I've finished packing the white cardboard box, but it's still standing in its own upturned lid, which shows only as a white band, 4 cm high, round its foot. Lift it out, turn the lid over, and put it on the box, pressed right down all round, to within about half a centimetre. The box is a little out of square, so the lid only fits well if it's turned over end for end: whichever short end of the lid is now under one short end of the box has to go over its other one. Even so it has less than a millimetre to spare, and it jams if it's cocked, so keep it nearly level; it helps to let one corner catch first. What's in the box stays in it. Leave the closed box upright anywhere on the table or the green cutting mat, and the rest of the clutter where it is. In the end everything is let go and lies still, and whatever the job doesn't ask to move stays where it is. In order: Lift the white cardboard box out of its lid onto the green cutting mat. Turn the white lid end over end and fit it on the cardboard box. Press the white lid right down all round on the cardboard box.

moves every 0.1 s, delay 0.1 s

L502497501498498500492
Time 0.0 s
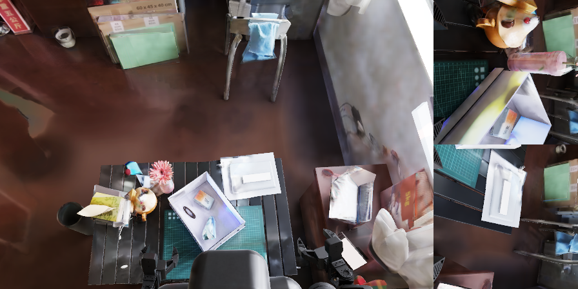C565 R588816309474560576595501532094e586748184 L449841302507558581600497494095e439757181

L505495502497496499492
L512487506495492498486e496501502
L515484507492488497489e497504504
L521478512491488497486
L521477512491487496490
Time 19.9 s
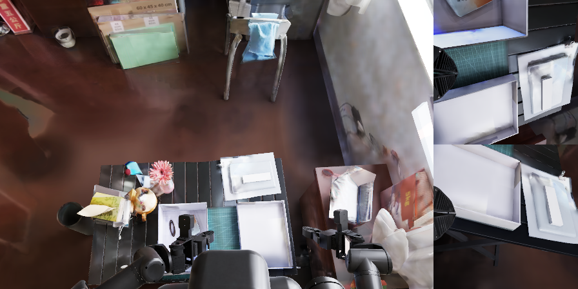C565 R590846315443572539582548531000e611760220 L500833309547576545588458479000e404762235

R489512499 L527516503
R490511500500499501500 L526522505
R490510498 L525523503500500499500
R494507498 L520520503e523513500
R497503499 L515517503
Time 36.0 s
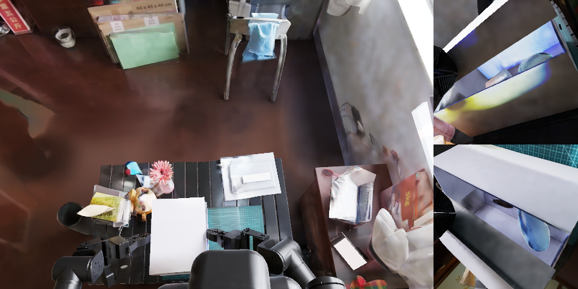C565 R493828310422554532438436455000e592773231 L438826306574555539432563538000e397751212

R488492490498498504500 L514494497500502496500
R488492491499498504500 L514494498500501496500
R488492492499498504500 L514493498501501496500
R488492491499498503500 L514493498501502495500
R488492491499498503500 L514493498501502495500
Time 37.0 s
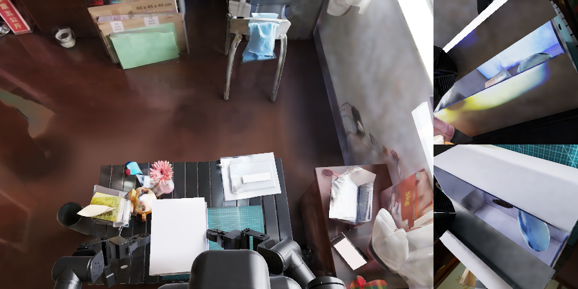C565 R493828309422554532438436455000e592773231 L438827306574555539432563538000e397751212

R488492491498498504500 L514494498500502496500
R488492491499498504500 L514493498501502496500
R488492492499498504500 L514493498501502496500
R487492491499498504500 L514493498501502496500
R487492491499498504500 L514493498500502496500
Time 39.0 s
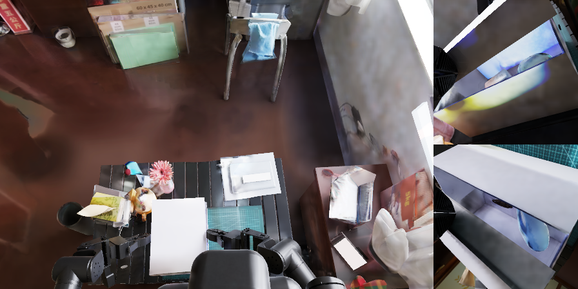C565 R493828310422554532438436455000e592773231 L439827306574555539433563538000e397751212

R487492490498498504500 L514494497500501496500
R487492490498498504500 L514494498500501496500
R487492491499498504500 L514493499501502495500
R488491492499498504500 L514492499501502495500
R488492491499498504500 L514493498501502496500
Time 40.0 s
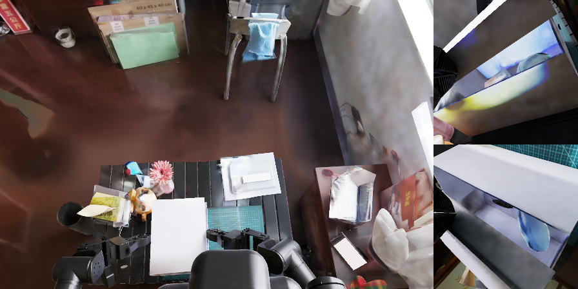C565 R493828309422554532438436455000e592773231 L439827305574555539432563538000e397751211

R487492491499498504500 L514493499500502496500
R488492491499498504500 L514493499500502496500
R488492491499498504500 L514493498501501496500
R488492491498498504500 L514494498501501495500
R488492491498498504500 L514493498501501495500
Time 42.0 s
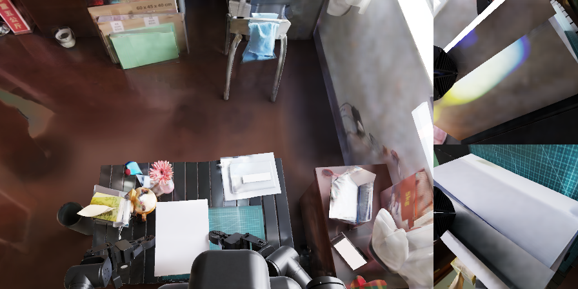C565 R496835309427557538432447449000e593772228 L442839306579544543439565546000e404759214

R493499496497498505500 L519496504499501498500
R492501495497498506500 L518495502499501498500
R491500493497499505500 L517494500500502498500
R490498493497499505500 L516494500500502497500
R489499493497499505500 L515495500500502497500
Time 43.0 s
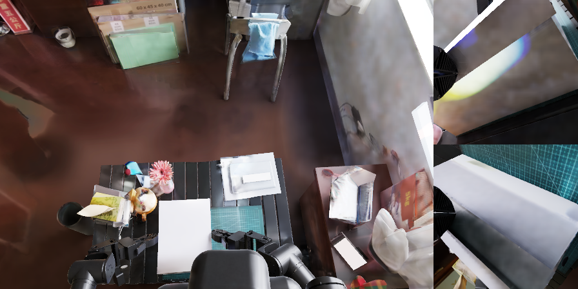C565 R498839311424554536435441451000e594772231 L443840308577549541436563543000e404759216

R488495491499499503500 L514496499500502496500
R487494491499498503500 L513494499501501496500
R487494491499498504500 L513494498501501496500
R487493491499498504500 L513494499501501496500
R487493491499498503500 L513494499500502496500
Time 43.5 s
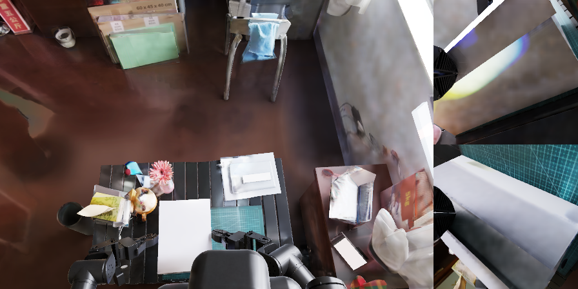C565 R498840311424554536435442451000e593772231 L443841308577549541436563543000e405760216

R487493491499498503500 L513494499500502496500
R487493491499498503500 L513494499501501496500
R487493491499498504500 L513494499501501496500
R487493491499498504500 L513494499501501496500
R487494491498498504500 L513494499501501496500
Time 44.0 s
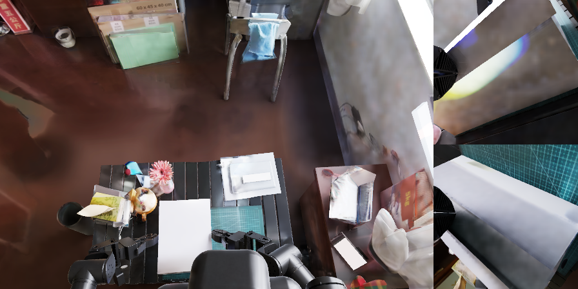C565 R498840311424554536435442451000e593772231 L443841308577549541436564543000e405760216

R487493491498498503500 L513494499501501496500
R487493491499498503500 L513494499501502496500e499499501
R487493492499498504500 L513494499500502496500e498499501
R487493491499498504500 L513494499500501496500
R487493491499498504500 L513494499501501496500
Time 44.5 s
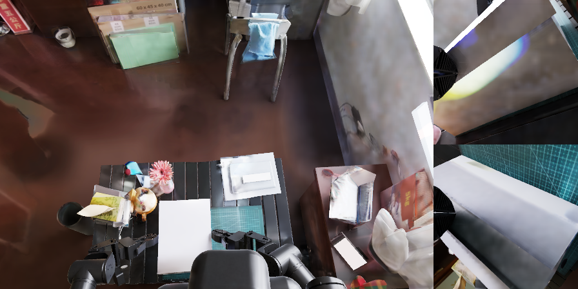C565 R498840311424555536435442451000e593772231 L443841308577549541436564543000e404759217

R487493491499498503500 L513494499501501496500
R487493491499498503500 L513494499501501496500
R487493491499498503500 L513494499501501496500
R487493491499498504500 L513494499501501496500
R487493491499498504500 L513494499500501496500
R487493491499498504500 L513494499500502496500
R487495491499498503500 L513496499501502497500
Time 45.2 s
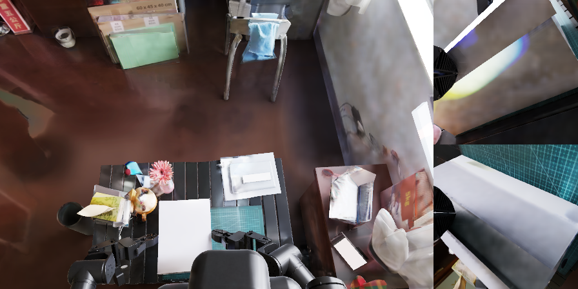C565 R498840311424554536435442451000e593772231 L443841308577549541436564543000e404759216

R487497491499498503500 L513498499502502497500
R488500491500498504500 L513500499502501496500
R488502491500498504500 L513502499502501496500
R493502491500499503500 L507503498501501496500
R499501492499499503500 L501502498501502496500
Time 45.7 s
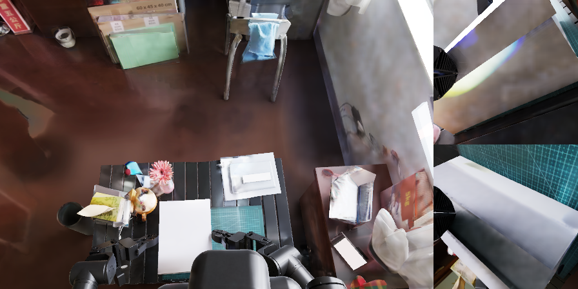C565 R498842311424553537436442450000e593772231 L444843308577548542436563545000e405760217

R504495492499498503500 L496494498
R509490496 L492486499
R505482504 L495476496
R499476509499500500500 L500471492499500501500
R489481520497500502500 L508480481497500501500
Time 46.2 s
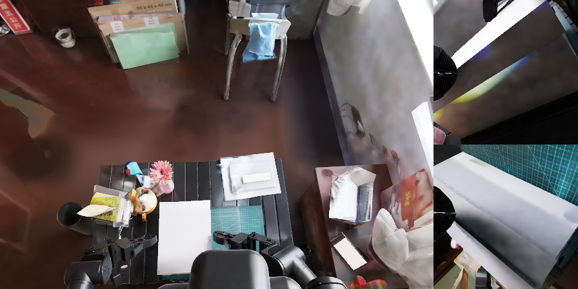C565 R499837309421552534438439450000e595771231 L442837306579545541439565545000e403757215

R485491531496500502500 L513490472496500500500
R485496532496500502500 L514497469496500500500
R485498531496500502500 L513498471496500500500e494484482
R485500529496500502500 L513499472496500500500e494484485
R486499527497499502500e488501533 L512500474496501500500
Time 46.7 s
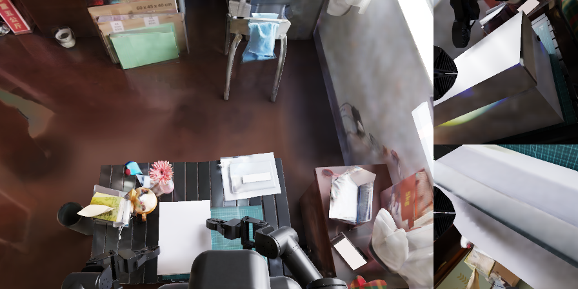C565 R491833322419551530441433454000e589774243 L448833294578549538438567541000e400750205

R489500521497499502500e493498529 L510499479497501500500
R495501512 L505499489
R495501509498500501500 L504502491
R493501508 L504503492499500500500
R494500510 L505504491
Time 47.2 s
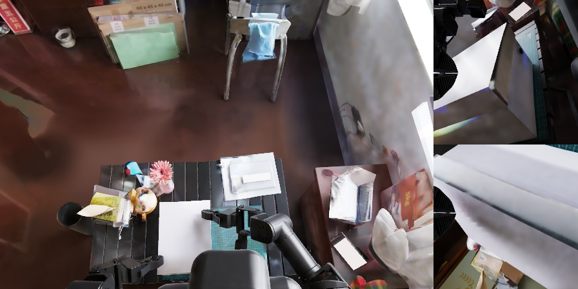C565 R487833331417550527444430456000e585774254 L452833285579551535438568539000e400747201

R495501507498500500500e500497514 L504503492498500500500
R497502506e502496514 L503503493
R500502506 L503502495
R500503503 L502503497
R500502501 L501505499
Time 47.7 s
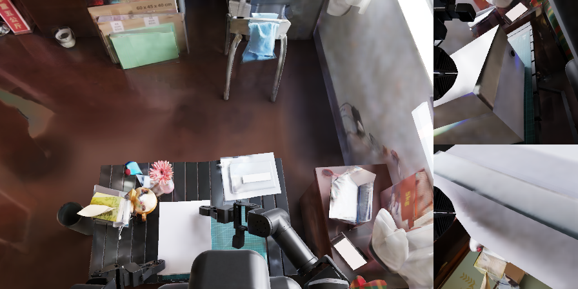C565 R485834334417550526444429458000e583774259 L453835282579551534438569538000e400747200

R500502500 L500506500
L500504501
Re504498504 L500502501
Re504498504
R502501500
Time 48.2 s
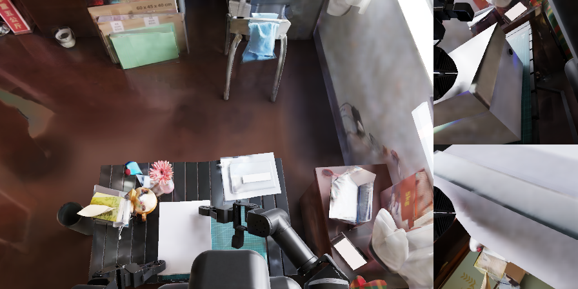C565 R485834334417550526444429458000e584773260 L453837282579551534439569538000e401748200

hold
hold
L500504500
L500507500
L500508500
L499509499
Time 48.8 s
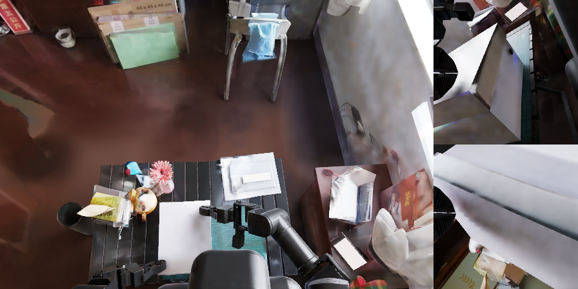C565 R485834334417550526444429458000e584773260 L454837282579550534439570538000e401748200

L498509498
L497510497
L496515497498499503500
L497514497
L496512495498499503500
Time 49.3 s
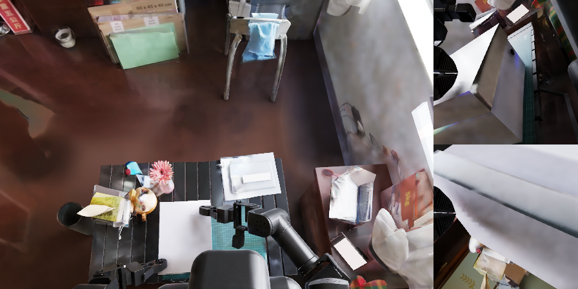C565 R485834334417550526444429458000e584773260 L454837284580548535441570539000e402750201

L495518494498499504500
L496517494498500503500
L496514493497500503500
L495512493497499504500
L495510493497499504500
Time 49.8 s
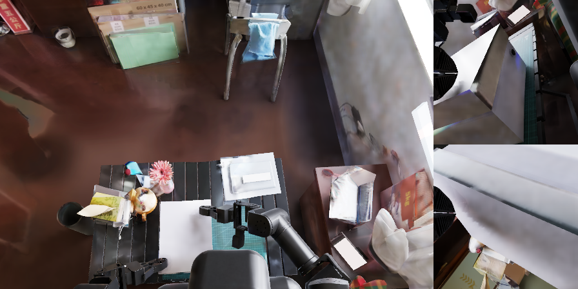C565 R485834334417550526444429458000e584773260 L455838284581547535441570540000e402750201

L495509493497499504500
L495509493497499503500
L495510493497500503500
L495511493497500503500
L495511493497500503500
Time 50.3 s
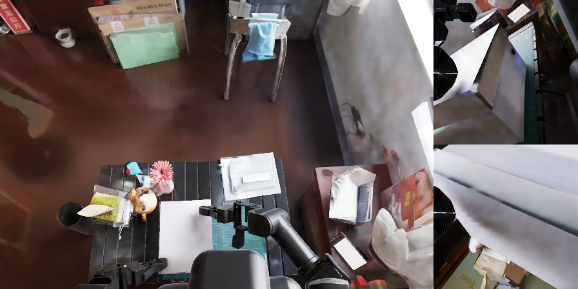C565 R485834334417550526444429458000e584773260 L455838284580548535440570540000e402750201

L495512492498500503500
L495512492498500503500
L495512492497499503500
L495512493497499503500
L495512493497499503500
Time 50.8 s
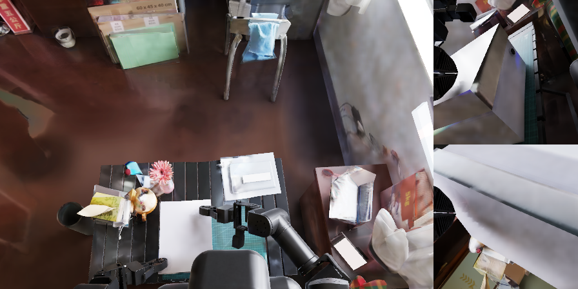C565 R485834334417550526444429458000e584773260 L455838284580548535440570540000e402750201

L495512493497499503500
L495512493497499503500
L495511492497500503500
L495511492497500503500
R501504500 L495511493497499503500
R501509500 L495511492497499503500
R502513499 L495511492497499503500
R500513498 L495511492497500503500
R500511498 L495511492497500503500
R502513496e502498504 L495512492497500503500
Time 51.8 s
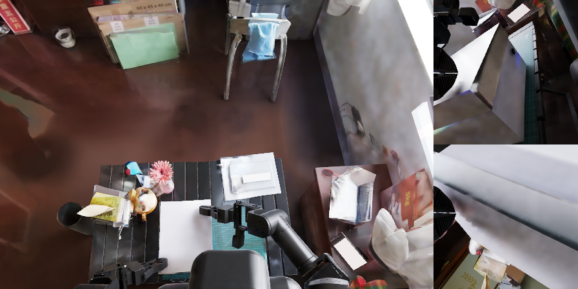C565 R485836335416548527445428457000e584773261 L455838284580548536440570540000e402750201

R504516495e503498505 L495514492497500503500
R505518494 L495513492497500503500
R506518494498499498500 L495513492497500503500
R507520493498499497500 L495512492497499503500
R507521493498500496500 L495512492497499503500
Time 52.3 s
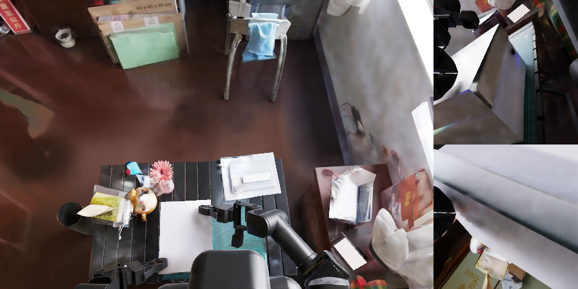C565 R484837335415546526447427456000e584772263 L455838284580548535441570540000e402750201

R507522493499500496500 L495512492497499503500
R508522492498500495500 L495512492497500503500
R508522491498500495500 L495512492497500503500
R508521491498500495500 L495512492497500503500
R509520491498500495500 L495512492497500503500
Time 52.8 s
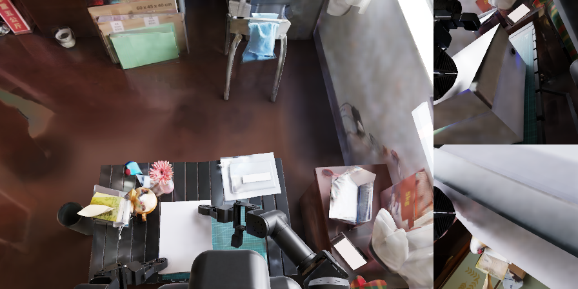C565 R484838336415545527448427456000e583773263 L455838284580548536441570540000e402750201

R509520491498500495500 L495512492497500503500
R509520491498500495500 L495511492497500503500
R509520491498500495500 L495511492497500503500
R509520491498500495500 L495511492497500503500
R509520491498500495500 L495511492497499503500
R509514491497500495500 L495505492497499503500
R509508491497500495500 L495499492497500503500
R511498488498499495517 L493489494497500503517
R513488486498499496517 L492479498499500502517
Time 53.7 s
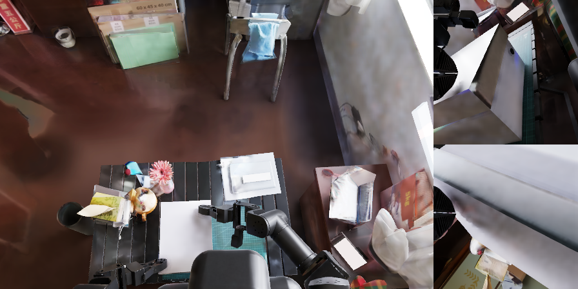C565 R485837335416547527446428457001e585772262 L454837283579551535439569538001e401749201

R517482482499500499538 L488473508501500500538
R520478480500500501530 L483476513500500500529
R524487474500500500540 L479482517500500500540
R524491474500500500531 L479487518501501500531
R521494475500500500521 L481491517501500500521
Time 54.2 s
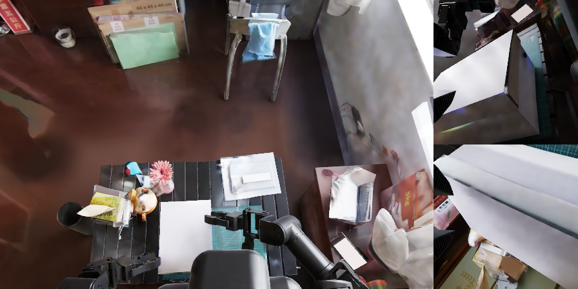C565 R494830325417549525445428458048e597770253 L447828287579551534438569537048e396743202

R522494477500500500533e527488482 L481491517501500500533
R523493475500500500527e528486482 L480491517500500500526e488494516
R523496476500500499520 L480491518500500500519e488494516
R517496479500500500515 L484493514500500500514
R515496484500500500509 L488495510500500500508
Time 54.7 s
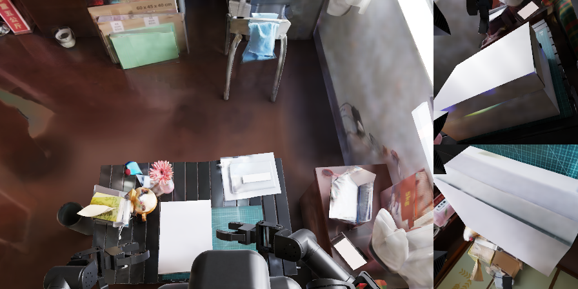C565 R505827313417550526444429457087e609764244 L437824296578552535438569537087e392741209

R512496487499500500506 L490495509500500500506
R510497490 L492495507
R508498492 L494496506
R505499494 L496497504
R504498495 L497497504
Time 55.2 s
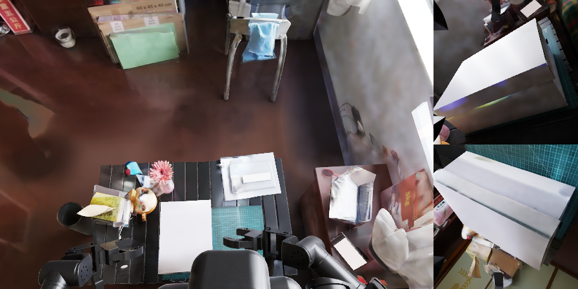C565 R510826307417550525444429458094e615760239 L433823299578552535438569537094e390741212

R504498496 L497497503
R505499496 L497496503
R505499496 L497497503
R505499495 L497497504
R503499496 L498497503
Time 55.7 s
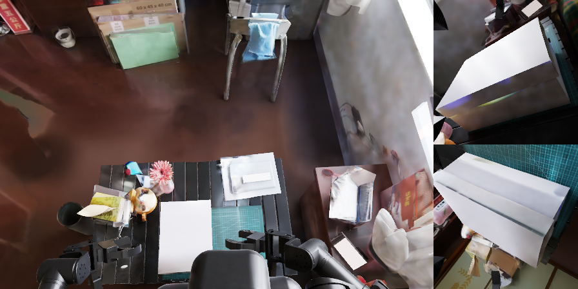C565 R512825305417550525444429458094e616759237 L431822301578552535438569537094e390741213

R501499498 L499498501
hold
hold
L501498501
L501498501
hold
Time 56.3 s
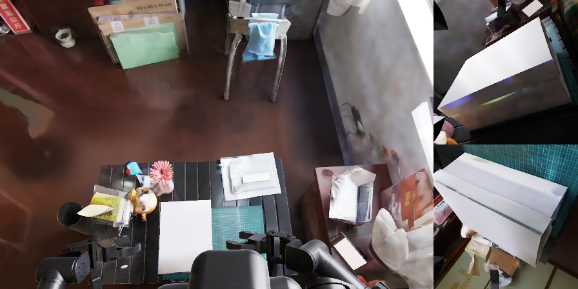C565 R513825304417550525444429458094e617758237 L431822301578552535438569537094e390741213

hold
hold
R496501506501500500479 L511500497500500500479
R491502511501500500479 L521501495500500500479
R486502515500500499461 L531503493500500500461
R485503517500500499470 L535503492500500500470
